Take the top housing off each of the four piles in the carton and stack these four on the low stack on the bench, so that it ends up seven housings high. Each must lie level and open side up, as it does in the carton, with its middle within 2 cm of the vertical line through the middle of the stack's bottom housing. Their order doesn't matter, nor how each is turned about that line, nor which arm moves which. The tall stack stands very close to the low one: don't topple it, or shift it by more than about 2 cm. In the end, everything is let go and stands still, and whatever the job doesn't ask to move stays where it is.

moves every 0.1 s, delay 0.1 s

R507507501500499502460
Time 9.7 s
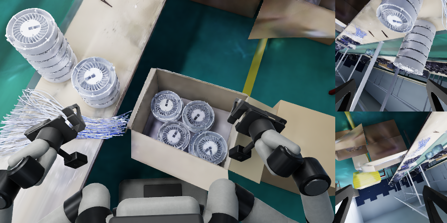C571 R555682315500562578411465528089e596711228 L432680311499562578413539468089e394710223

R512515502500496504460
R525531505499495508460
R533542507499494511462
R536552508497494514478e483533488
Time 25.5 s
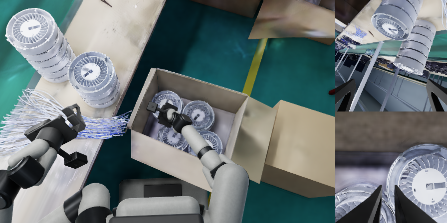C571 R490832357457587524535492593015e547747275 L432680311499562578413539468089e394710223

R497508502
R498503502
R499500502
R499499502
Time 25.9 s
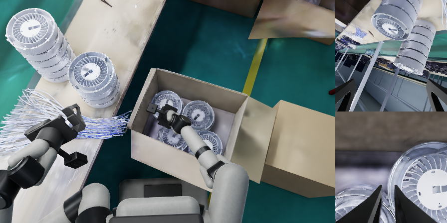C571 R490836357456587524535492593015e545748276 L432680311499562578413539468089e394710223

R499499502
R499499502
hold
hold
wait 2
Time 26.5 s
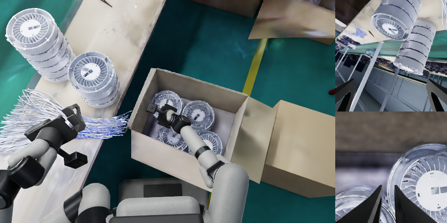C571 R490835357456587524535491593015e544748277 L432680311499562578413539468089e394710223

hold
R500502501501500500500
R500505501
R500508501
R500509501
R499508502
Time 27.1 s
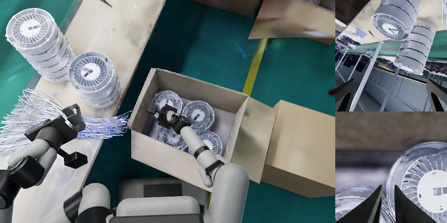C571 R490838358456587525535491593015e543748277 L432680311499562578413539468089e394710223

R499507503
R499506502
R499506502
R499506502
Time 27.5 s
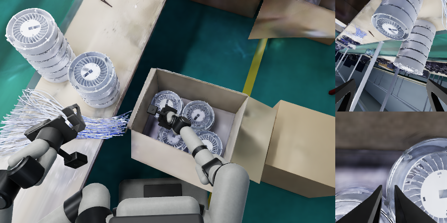C571 R490842358456586525535491593015e540747279 L432680311499562578413539468089e394710223

R499506502
R498504502
R498504502
R498503502
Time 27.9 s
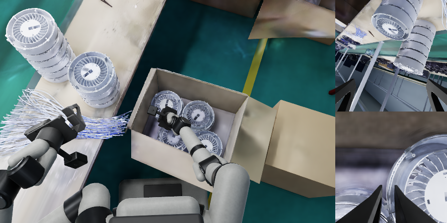C571 R490845358457587525535491593015e537746281 L432680311499562578413539468089e394710223

R499502502
hold
hold
hold
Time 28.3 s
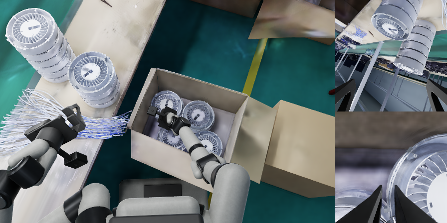C571 R490846358456586525535491593015e535745282 L432680311499562578413539468089e394710223

hold
hold
R500500500501499500485
R500500500501499500485
R501501499500500500495
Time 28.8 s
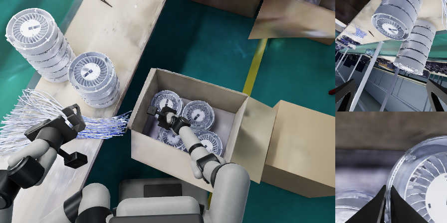C571 R489845359456586525535490593005e535745282 L432680311499562578413539468089e394710223

R501500500500500500495
R500500499500500500495
R500498499
R499495500
R499494500
R499494500
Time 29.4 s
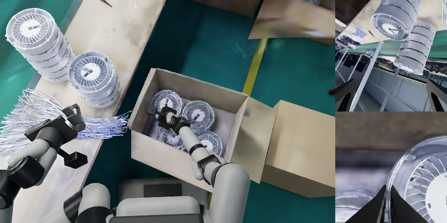C571 R490844359456586526534489593006e537746281 L432680311499562578413539468089e394710223

R498492500
R499490499
R499488498
R499487497
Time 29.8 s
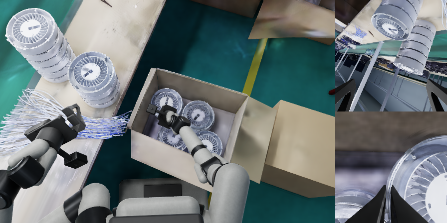C571 R490841360457586527535488593006e540747279 L432680311499562578413539468089e394710223

R499484496
R500482496498498501495
R501475495498498501495
R502469495499498500495
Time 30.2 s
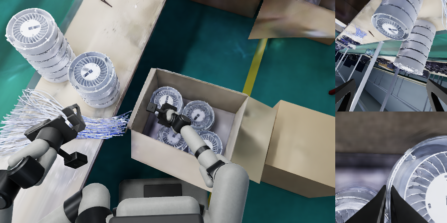C571 R490834359456586526534489593006e546747276 L432680311499562578413539468089e394710223

R502457493499497501495
R504451489498496501495
R508443488499495500495
R509439486499495500495e533488493
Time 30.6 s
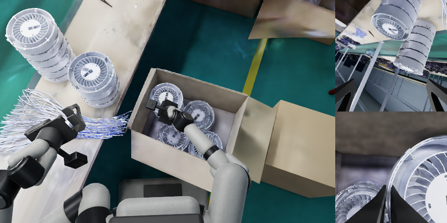C571 R490815356455586524531490595006e557745274 L432680311499562578413539468089e394710223

R508436486498494500495e530485497
R508436487498494500495
R509433493499494499495
R507431496499493500495
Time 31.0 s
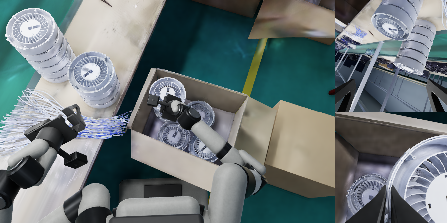C571 R493789351453586519524491597006e569738274 L432680311499562578413539468089e394710223

R505431499499492500495
R506431502499493500495
R506430504499493500495
R505429505499492500495
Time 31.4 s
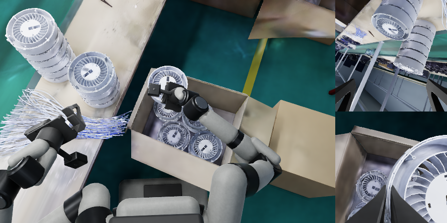C571 R495762351451586513514493599006e576725281 L432680311499562578413539468089e394710223

R503429506498492500495
R500429506499493500495
R491430505499493500495
R483433504498493500495
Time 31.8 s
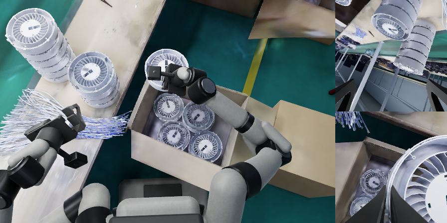C571 R496734353450587506504495600006e577709290 L432680311499562578413539468089e394710223

R466440501499492501495e480451527
R454446498499492501495e473451526
R443462494499493500495
R435473492500493500495
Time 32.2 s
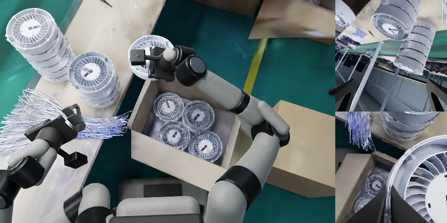C571 R483712354450587500495498600006e568692300 L432680311499562578413539468089e394710223

R428487487499492500495
R428494487499494500495
R433497489500495501495e449487513
R436499490500495501495e451488509
